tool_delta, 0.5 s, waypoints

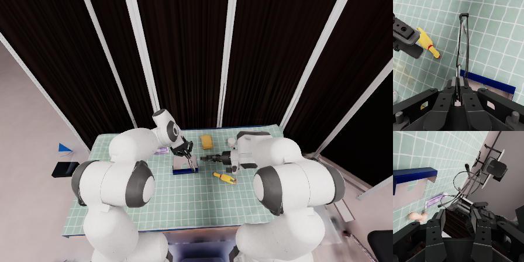R 31 915 571, -93 34 17, -38 -83 -40, 40. L -62 932 604, 39 91 -15, -88 31 -37, 3. Camera 1125, -1 76 65, 100 2 0

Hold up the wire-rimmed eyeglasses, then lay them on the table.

R498491493486491441499 L489527504516512439497
